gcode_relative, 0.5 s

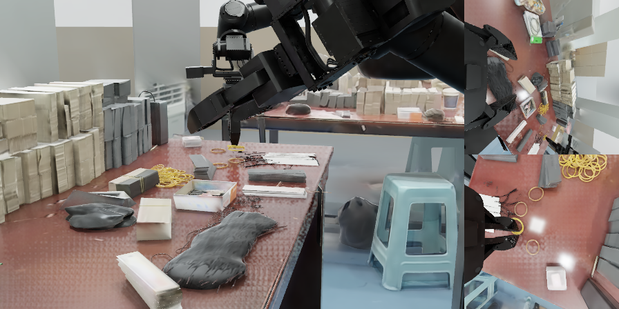R 408 -283 31, -1 0 -100, 34 -94 0, 7. L 270 429 208, 75 -36 -56, -41 -91 3, 92. Camera 46 1201 354, 23 -95 -23, -97 -24 0

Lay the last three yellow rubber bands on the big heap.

T1 G91 G1 X10.9 Y13.5 Z14.8 A0.0 B-0.3 C1.3 S1.1
